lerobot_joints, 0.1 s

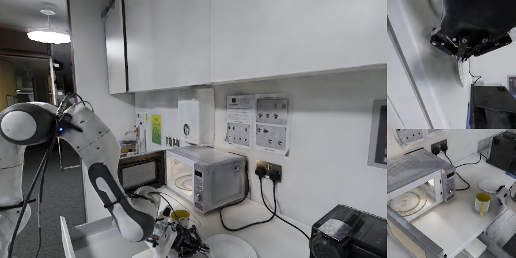R joints -41 10 5 -137 -156 147 76, 477 -392 34, 57 -70 -44, 28 -34 90, 5. Camera -100 -763 561, 80 59 -13, 59 -81 0
{"j1.pos": -41.2, "j2.pos": 10.0, "j3.pos": 4.5, "j4.pos": -137.2, "j5.pos": -156.3, "j6.pos": 147.1, "j7.pos": 75.8, "grip.pos": 5}

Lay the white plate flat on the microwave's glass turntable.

{"j1.pos": -41.0, "j2.pos": 0.7, "j3.pos": 5.3, "j4.pos": -144.3, "j5.pos": -157.3, "j6.pos": 142.3, "j7.pos": 76.9, "grip.pos": 0}
